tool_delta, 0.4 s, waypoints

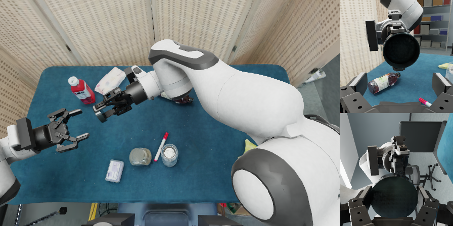R -230 573 249, -86 5 -51, 5 100 2, 59. L -297 594 215, 90 10 43, 43 4 -90, 85. Camera 870, 0 92 39, 100 0 0

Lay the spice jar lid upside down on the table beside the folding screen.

R503494502506495500460 L526509502515511495500
